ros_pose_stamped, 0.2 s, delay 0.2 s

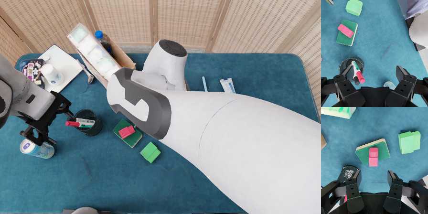R 373 90 165, -23 36 -91, -83 -55 -1, 50. L 300 288 253, -17 -18 -97, -93 36 9, 78. Camera 152 -12 847, 36 2 -93, 5 -100 0
right_pose: {position: {x: 0.3731, y: 0.0903, z: 0.1651}, orientation: {x: -0.860, y: 0.461, z: 0.190, w: 0.107}}
right_gripper: {position: 0.0500}
left_pose: {position: {x: 0.2997, y: 0.2880, z: 0.2533}, orientation: {x: 0.564, y: -0.816, z: 0.028, w: 0.122}}
left_gripper: {position: 0.0780}

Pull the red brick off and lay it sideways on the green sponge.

right_pose: {position: {x: 0.3687, y: 0.0838, z: 0.1642}, orientation: {x: -0.862, y: 0.463, z: 0.180, w: 0.099}}
left_pose: {position: {x: 0.3000, y: 0.2879, z: 0.2530}, orientation: {x: 0.564, y: -0.817, z: 0.029, w: 0.122}}
left_gripper: {position: 0.0779}
